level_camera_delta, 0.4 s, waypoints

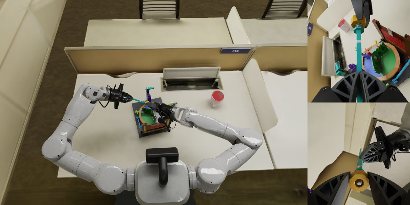R -21 976 531, -89 20 41, -29 -94 -18, 29. L -124 988 573, 76 62 20, -25 56 -79, 8. Camera 1272, 1 87 48, 100 -1 0

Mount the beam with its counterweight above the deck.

R497498500413517542498 L501500500500500500492
